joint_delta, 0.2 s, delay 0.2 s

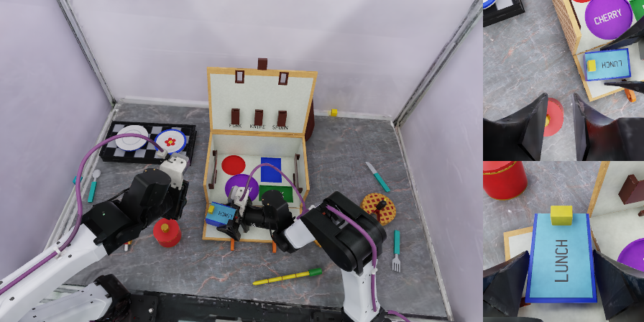R joints 41 118 40 58 -35 -12, 274 59 34, 20 94 -27, 98 -20 0, 77. L joints -35 55 45 -31 -14 -10, 251 172 182, 74 -23 -64, -30 -95 -1, 29. Camera -83 -12 884, 55 3 -83, 8 -100 2

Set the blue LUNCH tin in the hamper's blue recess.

R500500500500501499448 L500500500500500500499
